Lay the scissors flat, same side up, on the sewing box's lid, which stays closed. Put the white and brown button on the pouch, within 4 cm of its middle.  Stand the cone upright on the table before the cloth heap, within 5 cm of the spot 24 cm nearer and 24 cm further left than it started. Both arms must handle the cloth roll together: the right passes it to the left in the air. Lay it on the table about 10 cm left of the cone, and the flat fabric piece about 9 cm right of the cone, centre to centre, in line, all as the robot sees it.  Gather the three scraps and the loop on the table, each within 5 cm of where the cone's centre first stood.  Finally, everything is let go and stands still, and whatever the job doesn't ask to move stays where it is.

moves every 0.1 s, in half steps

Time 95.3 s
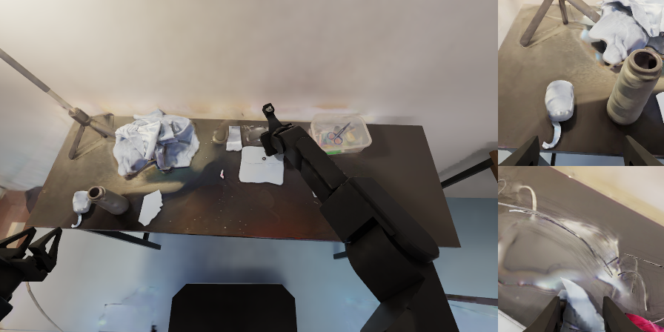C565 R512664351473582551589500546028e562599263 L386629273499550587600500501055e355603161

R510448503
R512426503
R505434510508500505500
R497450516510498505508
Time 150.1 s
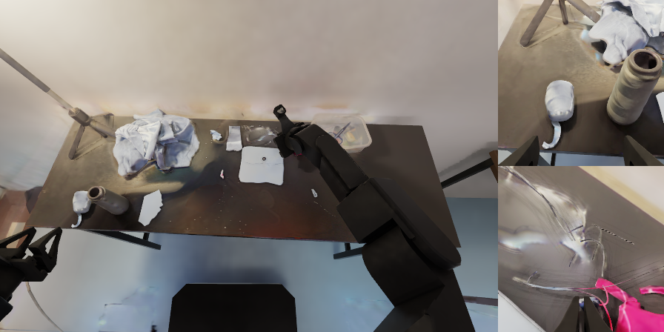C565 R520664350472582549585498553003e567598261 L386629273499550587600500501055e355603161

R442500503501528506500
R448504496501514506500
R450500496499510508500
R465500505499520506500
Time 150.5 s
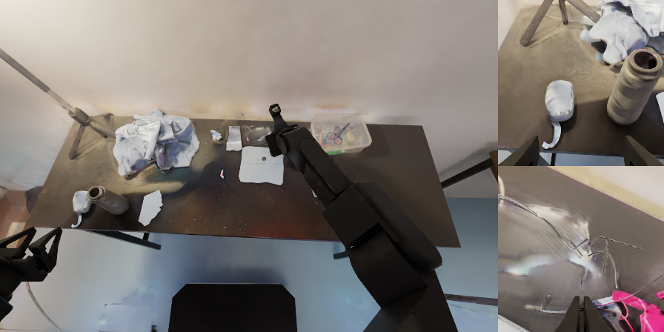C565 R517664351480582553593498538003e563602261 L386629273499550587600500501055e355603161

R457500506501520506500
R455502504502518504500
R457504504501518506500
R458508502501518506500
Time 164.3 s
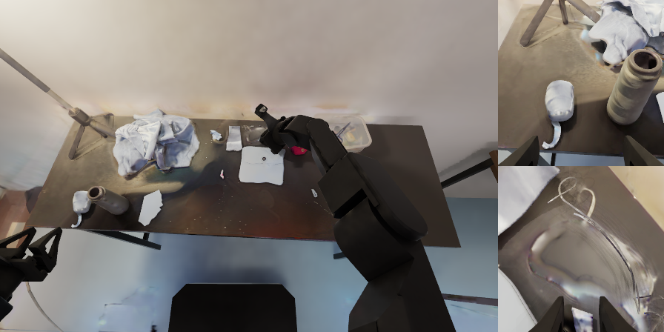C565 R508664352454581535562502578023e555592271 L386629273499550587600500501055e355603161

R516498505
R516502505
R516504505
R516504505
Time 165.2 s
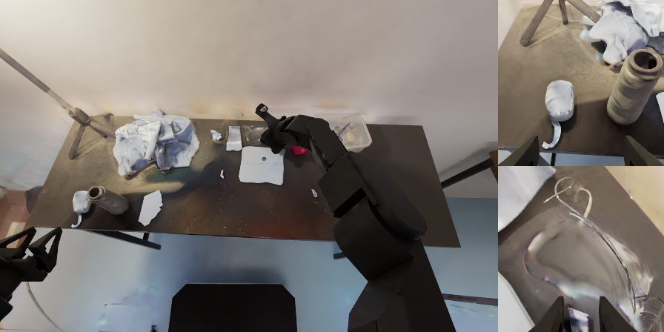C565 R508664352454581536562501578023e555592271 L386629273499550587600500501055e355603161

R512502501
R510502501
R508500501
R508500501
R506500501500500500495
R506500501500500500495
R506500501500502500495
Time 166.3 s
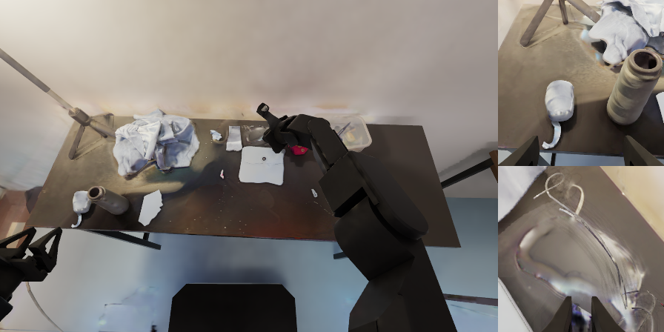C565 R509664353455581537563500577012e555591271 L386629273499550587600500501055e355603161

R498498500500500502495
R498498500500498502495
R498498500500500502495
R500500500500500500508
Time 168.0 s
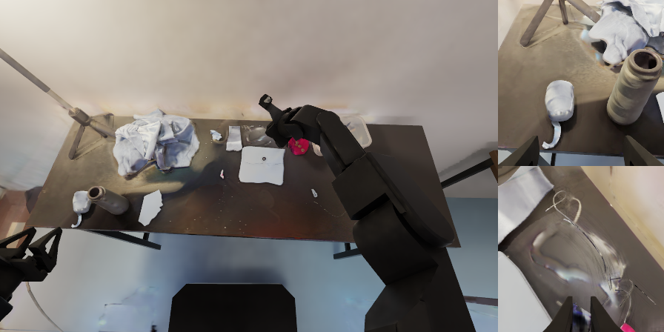C565 R511655352456582537563499578011e563590268 L386629273499550587600500501055e355603161

R494500499
R494500498
R494500499
R494498499
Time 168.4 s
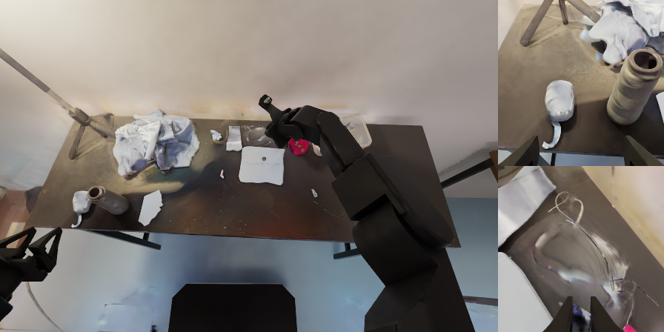C565 R511655351455582536563500578011e563591268 L386629273499550587600500501055e355603161

hold
hold
R468500499500506502500
R438500497500512502500
R407500488500508502500
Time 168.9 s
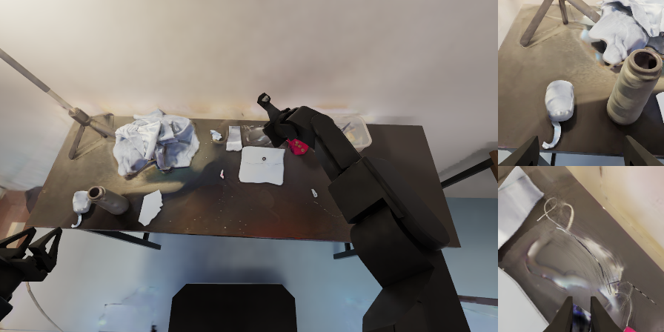C565 R508655352460582540570499571011e562593267 L386629273499550587600500501055e355603161

R417498487
R421492489502500504500
R434494496502510502500
R416500491500510502500
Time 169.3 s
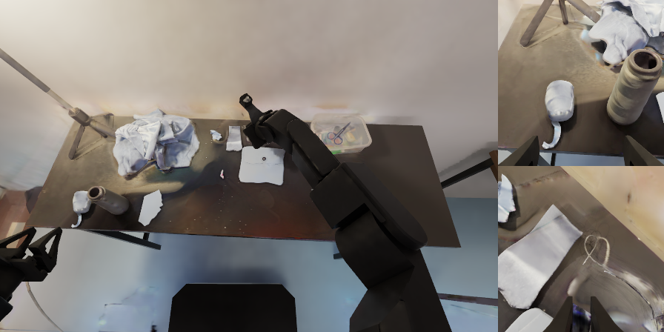C565 R496655352462582543575500566011e556597268 L386629273499550587600500501055e355603161

R425502488
R425496490502502502500
R436496497502510500500
R417502489500510502500
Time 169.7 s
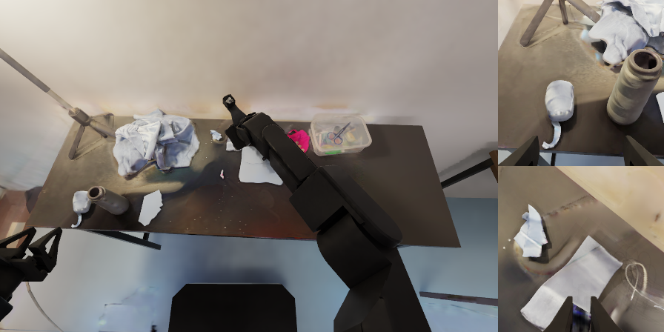C565 R484655351465581546580499560011e549600269 L386629273499550587600500501055e355603161

R427500488
R427496488500502502500
R438498497500510498500e444518501
R424502492500510500500e432520500
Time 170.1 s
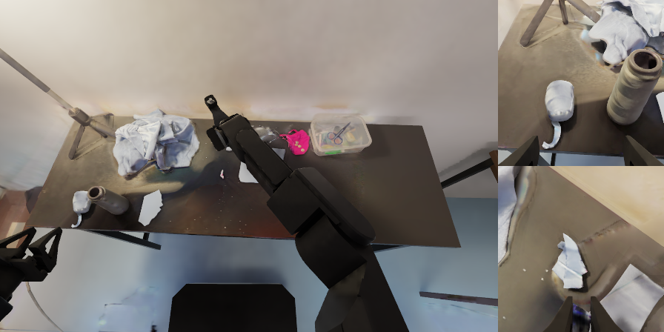C565 R472654350468581549583499555011e539602269 L386629273499550587600500501055e355603161

R429504486498506506500
R455518490498502500500
R478526500498506496500
R480532498496508496500
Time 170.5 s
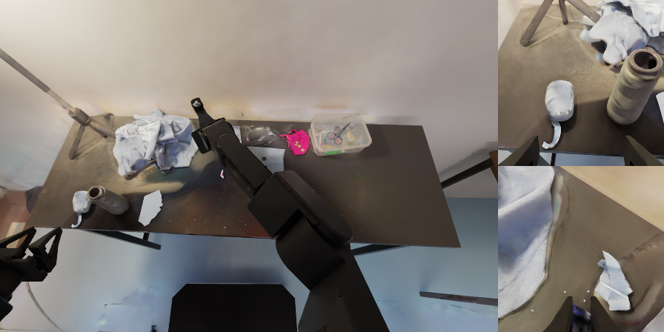C565 R463656349469581550585501552011e531604269 L386629273499550587600500501055e355603161

R466524493
R476524494
R492526495
R502526498
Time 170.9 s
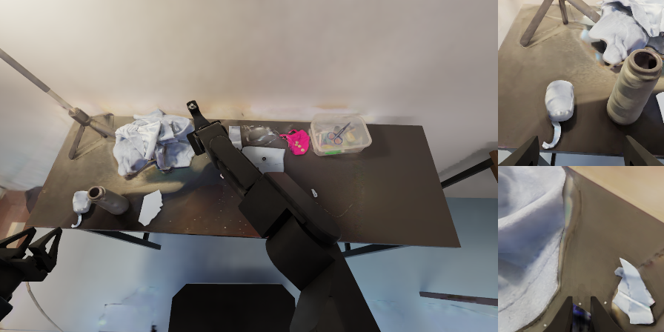C565 R461659350469581550586501550011e527604269 L386629273499550587600500501055e355603161

R498526496
R493524493
R491524493
R493518493
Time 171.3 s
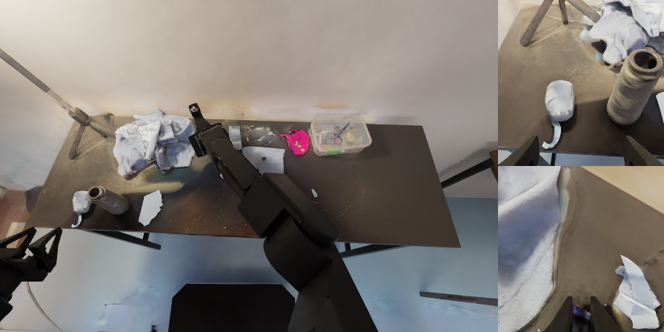C565 R461662350469581550586502550011e526605269 L386629273499550587600500501055e355603161

R495512494
R495508494
R492508495
R492508495
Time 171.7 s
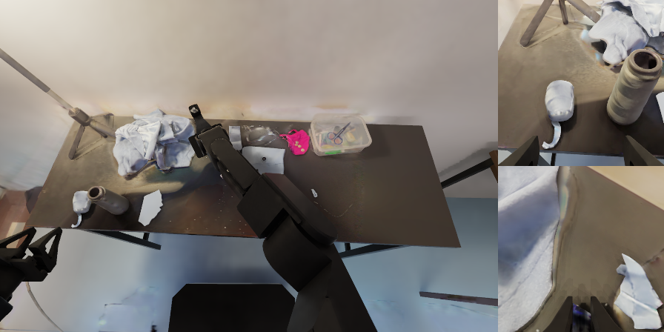C565 R461662349470581550586501550011e526605269 L386629273499550587600500501055e355603161

R494506496
R496502498
hold
hold
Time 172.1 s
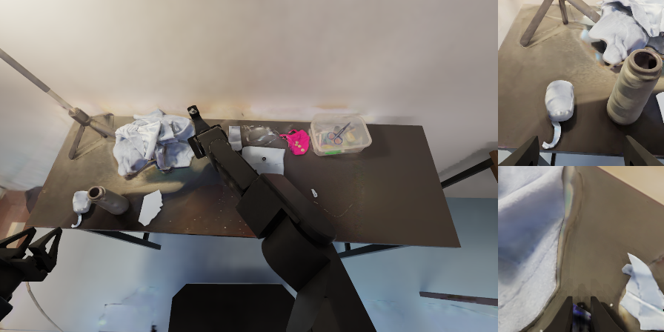C565 R460663349470581550586501551011e525605269 L386629273499550587600500501055e355603161

R498500498500500500514
R500500498500500500510
R498500498500500500505
hold
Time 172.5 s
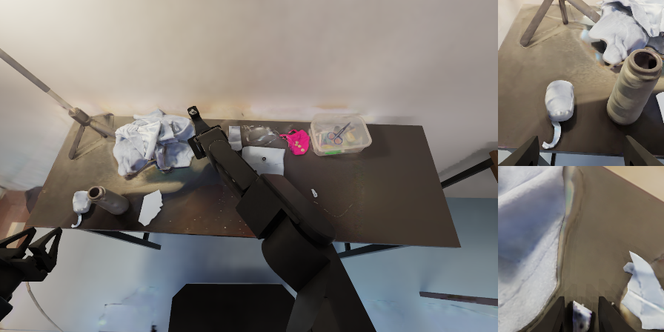C565 R460663349470581550586501551022e525605269 L386629273499550587600500501055e355603161

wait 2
R498468498
R500438496502502500500
R508438477506514502500
R534462457506526502500
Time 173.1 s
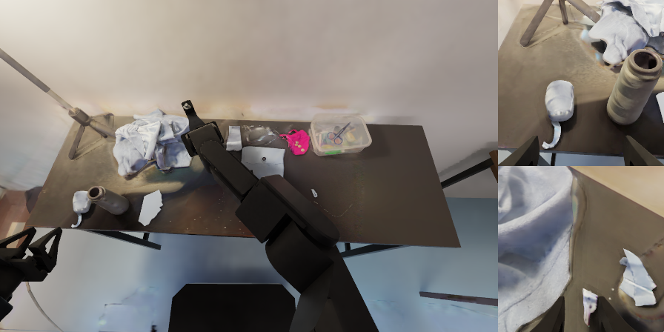C565 R460654345475581553590499544022e528607268 L386629273499550587600500501055e355603161

R526492450502518504500
R521498444500520504508
R531486446502528502508
R520482456504518504505
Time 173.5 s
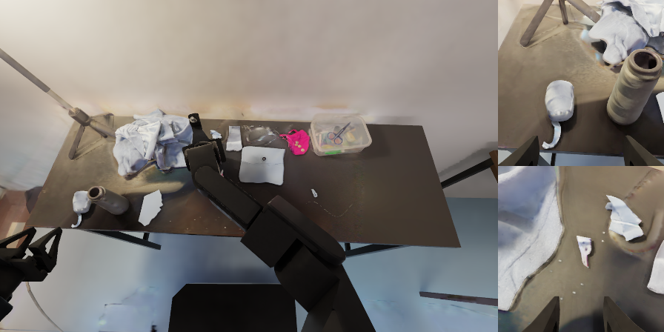C565 R464653334483581556596501528029e531615261 L386629273499550587600500501055e355603161

R522498448502520502500
R533498443502528498500
R523498446500520500500
R522506456500516502500
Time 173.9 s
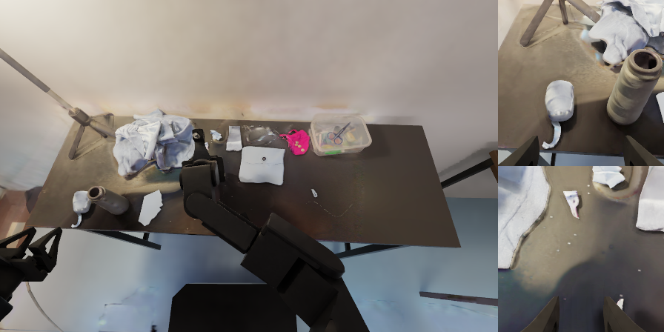C565 R467653323493581558599501511029e532621255 L386629273499550587600500501055e355603161

R533508471502518500500
R531516470500516498500
R526516478500512498500
R521516494500506498500
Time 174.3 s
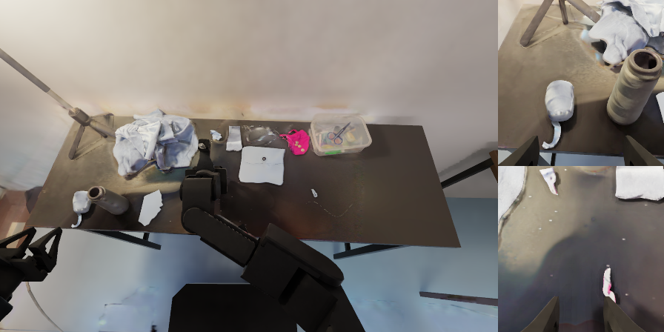C565 R470655317498581559600501502029e532624252 L386629273499550587600500501055e355603161

R522516506
R523518510
R525522510
R527524510496506498500
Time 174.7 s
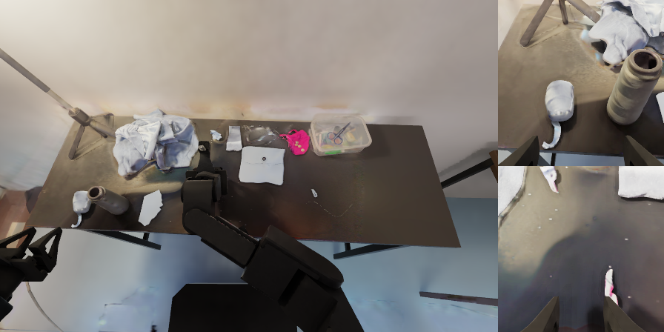C565 R470657318498580560600501503029e532625251 L386629273499550587600500501055e355603161

R529524512498506500500
R527520512498506500500
R526516506496506498500
R522510506
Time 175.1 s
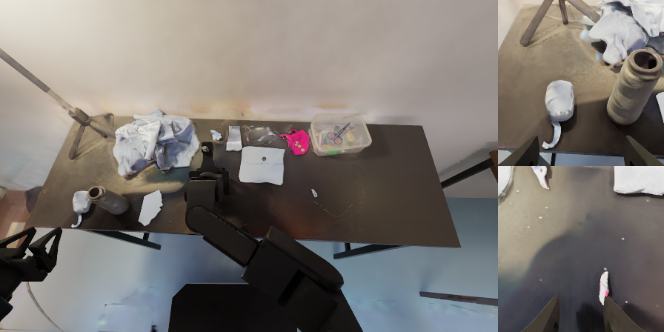C565 R471660318498580559600501502029e532625250 L386629273499550587600500501055e355603161

R519504508
R517504507
R517504507
R517502507
R514502505
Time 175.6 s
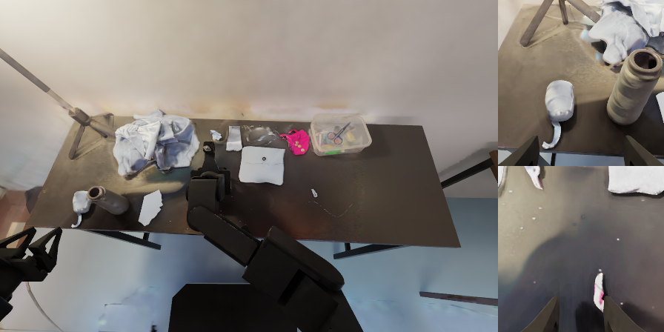C565 R473660319499581559600500501029e532625250 L386629273499550587600500501055e355603161

R510502505
R504500502
hold
hold
R504504504
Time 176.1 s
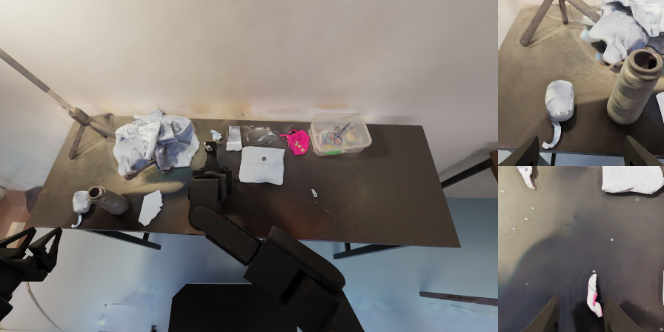C565 R473660319500581559600500500029e533625250 L386629273499550587600500501055e355603161

R507510509
R511518509
R513522507
R508520503
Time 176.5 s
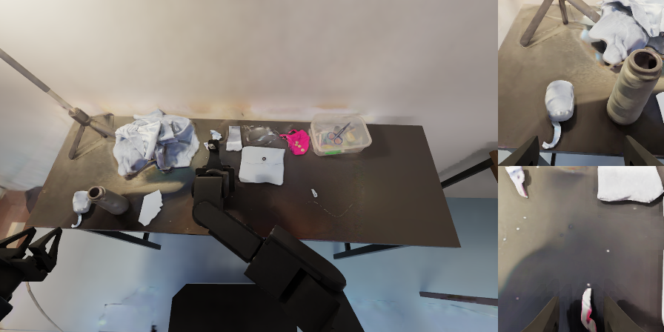C565 R475662322500580560600500500029e533625250 L386629273499550587600500501055e355603161

R508522501
R508524501
R506522499
R504520494
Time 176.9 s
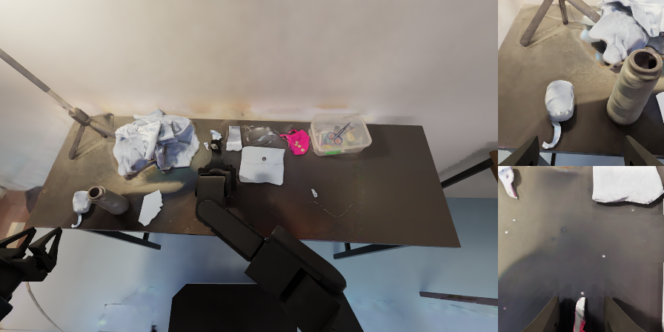C565 R476664323499580560600500500029e533626249 L386629273499550587600500501055e355603161

R502518494
R503518492
R501518490
R501518490
R501518490
R501516490
R503514490
R501512492
R501510492
R501510492
R501508492
R501508492
R501508492
R501508492498500500495
R501508492498500500495
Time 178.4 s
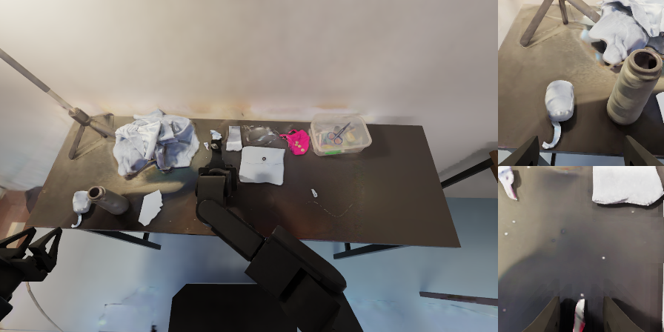C565 R476664323499580560600501501026e534626249 L386629273499550587600500501055e355603161

R501508492498500500495
R501508492498500500495
R501508492498500500495
R501508494498500500495
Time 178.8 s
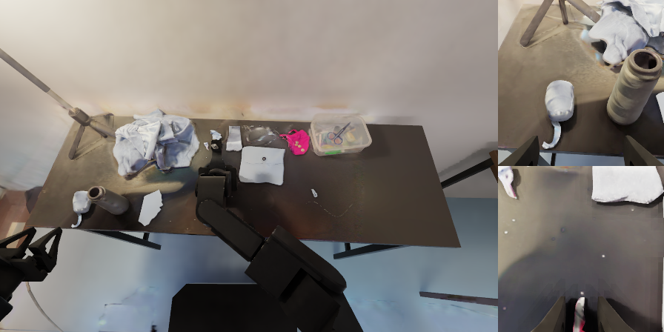C565 R476664323499580560600501500020e534626249 L386629273499550587600500501055e355603161

R501508494498500500495
R501506494498500500495
R500506496498500500495
R500508496498498500495
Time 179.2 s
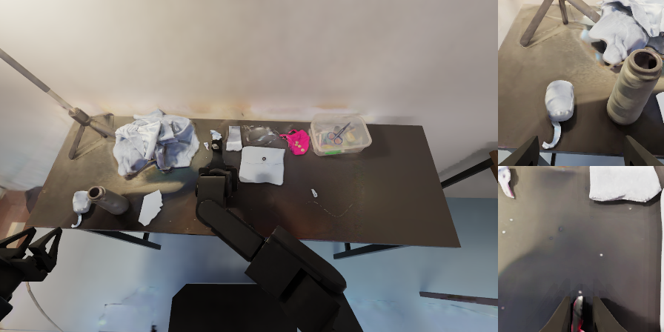C565 R476664323499580560600501500013e534626249 L386629273499550587600500501055e355603161

R498508496498498500495
R500506496498500500495
R502506496498500500495
R502506496498500500495
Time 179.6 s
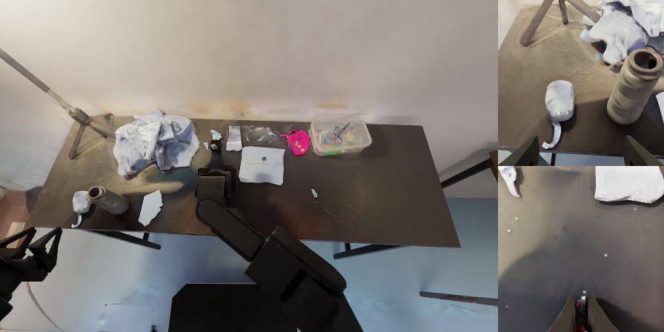C565 R475664323499580560600501501008e534626249 L386629273499550587600500501055e355603161

R502506496498502500495
R502506496498502498495
R504506496500500498495
R504506498500500498495
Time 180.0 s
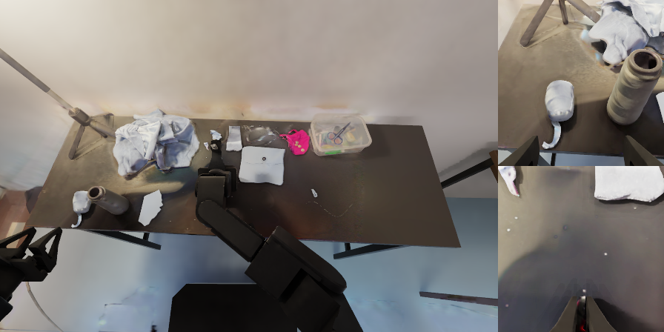C565 R475664323499580560600501501006e534626249 L386629273499550587600500501055e355603161

R504506498500502500508
R504506498
R504506498
R502506498
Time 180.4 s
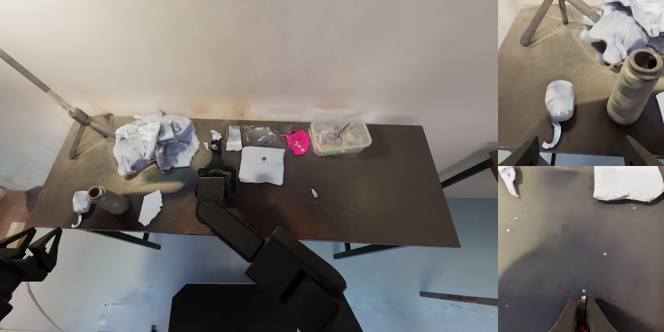C565 R476664323499580560600501500007e534626249 L386629273499550587600500501055e355603161

R502506498
R502506498
R502506498
R502506498
R500490500498500498508
R500474502
R500450504
R496426506506498499500
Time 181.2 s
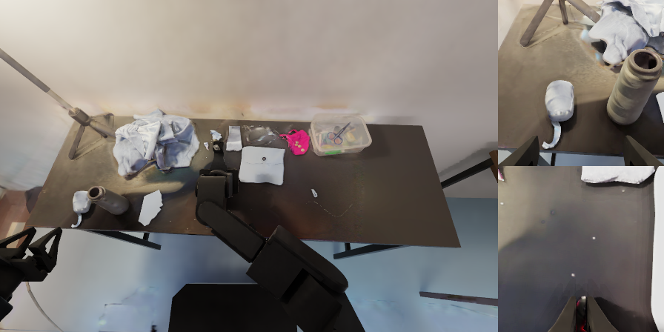C565 R478663319502584554600499497007e534625250 L386629273499550587600500501055e355603161

R489430515512496501500
R480442522514494503500
R485466515508496503500
R487472513508496503500
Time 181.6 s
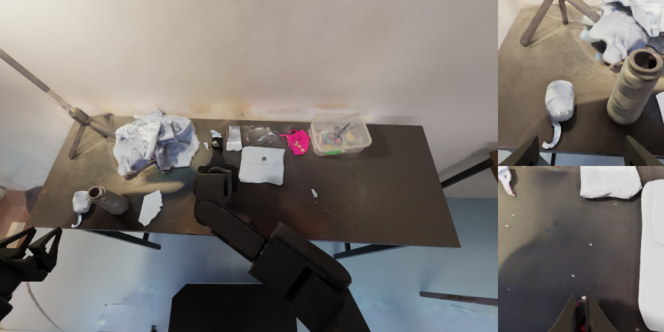C565 R477659320501583556600500498007e536624251 L386629273499550587600500501055e355603161

R489472513508496501500
R489472513506496502500
R491476513506496501500
R493482509
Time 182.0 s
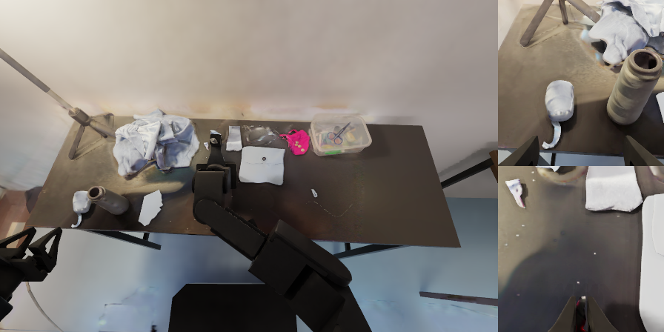C565 R476656322500581558600501499007e535623252 L386629273499550587600500501055e355603161

R498494502
hold
hold
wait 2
R490498529500486500500
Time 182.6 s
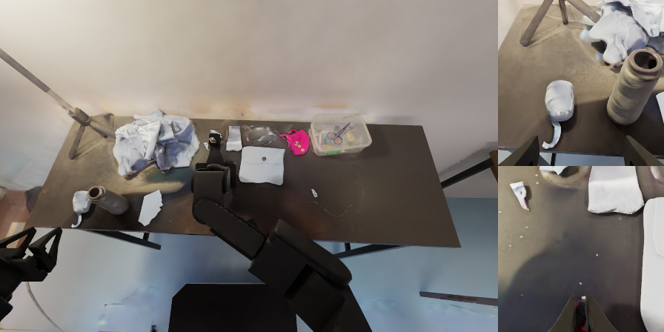C565 R475656322497581559600501503007e536622253 L386629273499550587600500501055e355603161

R479496556502470500500
R499496554502484498500
R509496559500486500500
R495504564498474500500
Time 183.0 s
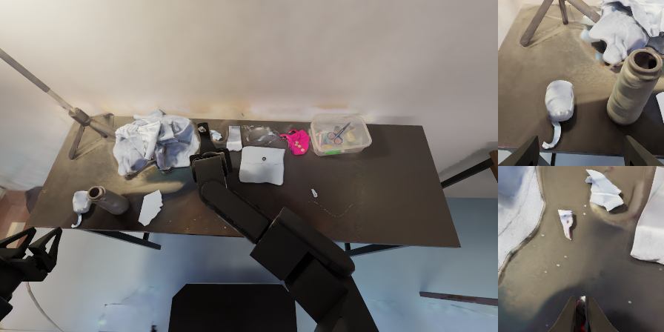C565 R468655331483580558597501526007e536618258 L386629273499550587600500501055e355603161

R507500555498488498500
R509496561498488498500
R491504559498476500500
R501502554498486500500
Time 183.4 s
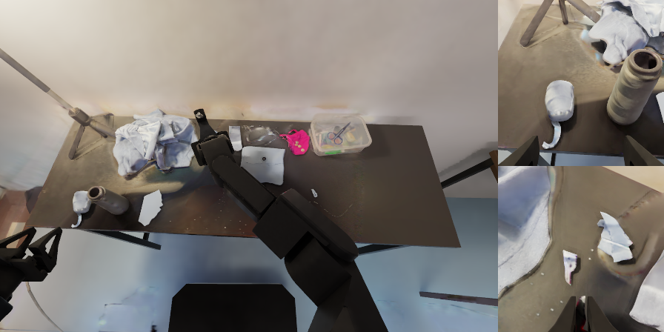C565 R467654342476580555591500541007e536611264 L386629273499550587600500501055e355603161

R502510544498490500500
R487522531498488502500
R490528525496492500500
R488518519496494502500
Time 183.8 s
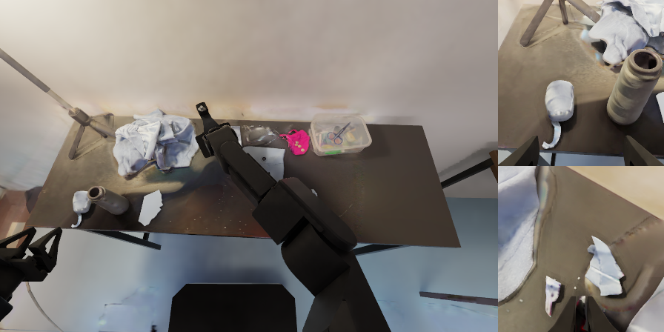C565 R467658348471580553587500549007e534607267 L386629273499550587600500501055e355603161

R489514511
R492516505
R488518499
R486518497
